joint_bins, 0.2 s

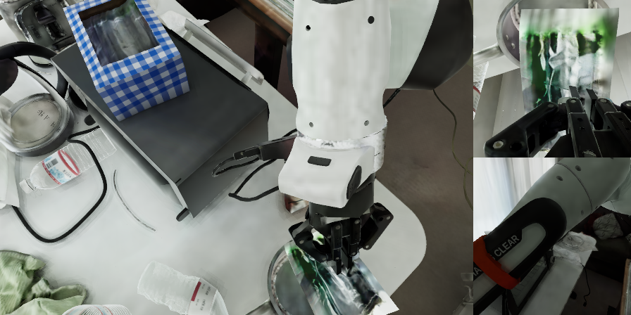R joints 46 49 6 -74 11 157 -26, 545 692 169, 22 53 -82, -92 40 1, 11. Camera 685 651 610, -26 -36 -89, -79 62 -2

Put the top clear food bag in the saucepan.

128 128 128 128 127 128 128 1
